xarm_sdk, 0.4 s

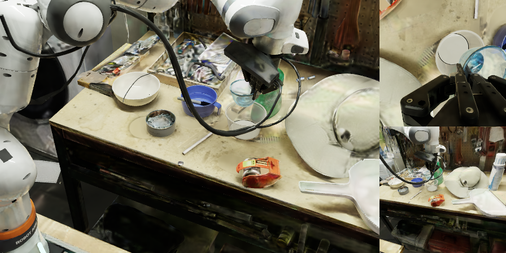R 563 -355 142, 6 16 -98, 34 93 17, 6. Camera -487 -676 939, 69 34 -64, 44 -90 0
arm.set_servo_cartesian([563.4, -354.8, 141.8, 170.0, 0.3, 160.0])
arm.set_gripper_position(55)

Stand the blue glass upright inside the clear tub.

arm.set_servo_cartesian([564.8, -356.1, 138.4, 169.8, 0.3, 160.3])
arm.set_gripper_position(0)
